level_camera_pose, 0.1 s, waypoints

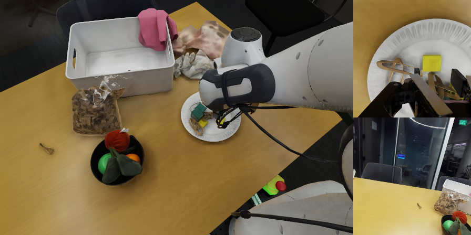R 162 707 419, 0 100 -2, -54 -2 -84, 45. Camera 763, 0 87 49, 100 0 0
R541677355500600498446498416045

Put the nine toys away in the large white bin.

R543674353500600500449500414044
